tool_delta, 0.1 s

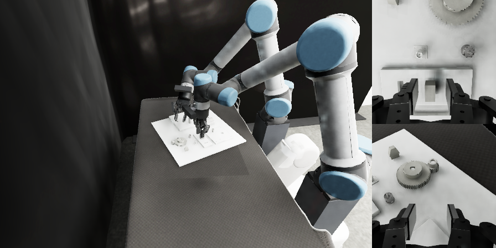R -35 620 936, -21 64 -74, -96 0 27, 34. L 67 641 836, 0 100 0, -45 0 89, 30. Camera 696, 0 57 82, 100 1 0

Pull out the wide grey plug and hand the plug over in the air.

R500500500500500500501 L499497514500500500501
